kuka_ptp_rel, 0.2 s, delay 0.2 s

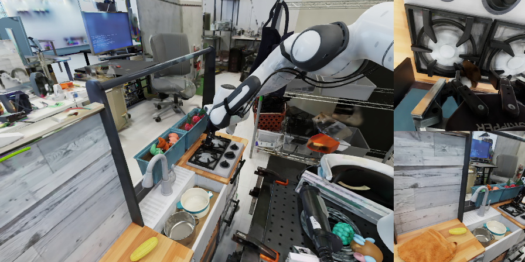R joints -41 74 14 -73 -16 160 -36, 672 -351 50, 27 -3 -96, -21 98 -8, 61. Camera 306 434 644, 41 -75 -52, -88 -48 0

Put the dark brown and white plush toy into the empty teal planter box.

PTP_REL {A1 -0.02, A2 -0.09, A3 -0.03, A4 -0.05, A5 0.03, A6 0.01, A7 -0.03}
GRIP(60.8)
